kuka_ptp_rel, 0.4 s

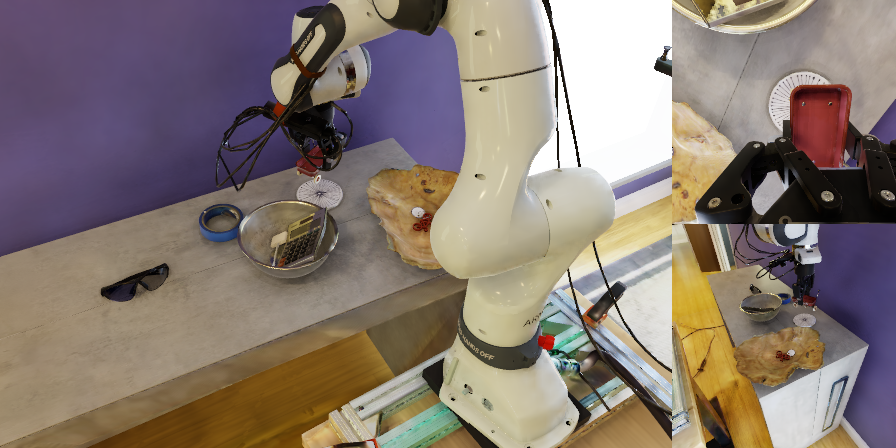R joints -9 28 6 -118 -4 147 67, 592 -38 105, 0 0 -100, 92 39 0, 51. Camera -431 562 1032, 62 -39 -68, -53 -85 0

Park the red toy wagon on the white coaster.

PTP_REL {A1 0.51, A2 4.29, A3 -0.36, A4 0.41, A5 -0.89, A6 3.82, A7 0.93}
GRIP(11.0)
